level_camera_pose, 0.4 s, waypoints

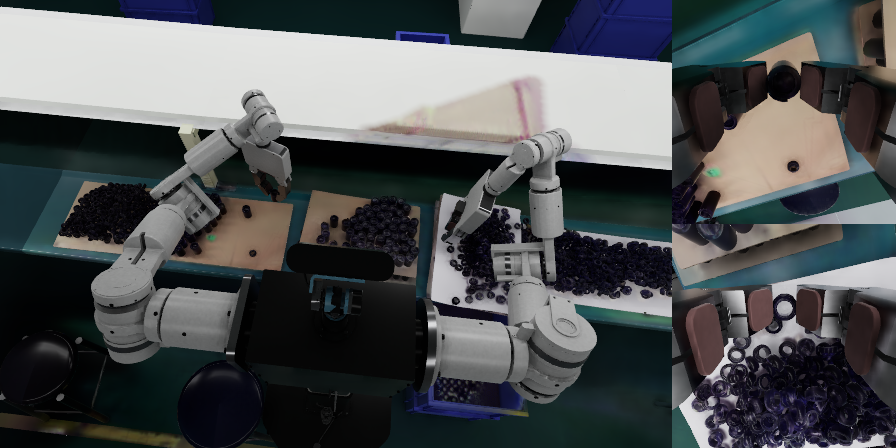R 404 1170 605, -14 99 3, 43 3 90, 21. L -190 1204 777, 1 100 0, 87 0 -50, 32. Camera 1309, 2 88 48, 100 -2 0
R601792401486599503543503590021 L453801444501600500587500450032

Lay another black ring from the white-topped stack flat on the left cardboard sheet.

L491793440501600500589499454032
